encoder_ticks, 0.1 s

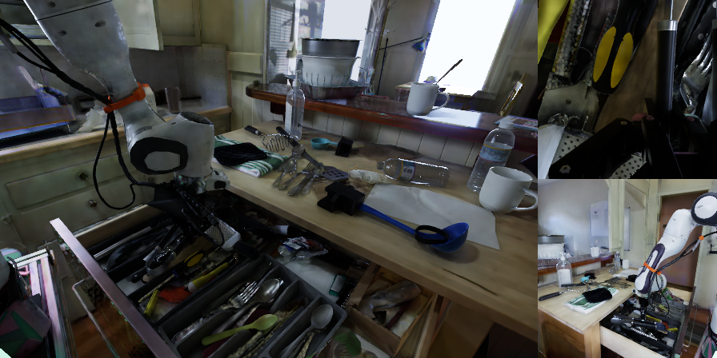R joints 8 10 -3 -152 19 156 -44, 387 45 -122, -11 11 -99, -50 85 15, 13. Camera 163 -533 367, 59 67 -46, 76 -65 3
2140,2158,2019,314,2270,3823,1548,13

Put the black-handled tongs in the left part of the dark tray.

2147,2026,2017,207,2244,3803,1591,0
